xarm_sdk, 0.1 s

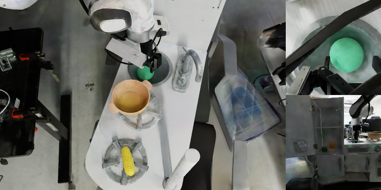R 782 -15 267, 6 -6 -100, -76 64 -9, 71. Camera 739 -531 1038, 4 46 -89, 100 -7 0
arm.set_servo_cartesian([782.5, -14.6, 267.2, -175.1, -0.6, -130.1])
arm.set_gripper_position(712)

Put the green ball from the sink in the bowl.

arm.set_servo_cartesian([793.1, -17.8, 252.6, -174.0, 0.2, -130.1])
arm.set_gripper_position(714)
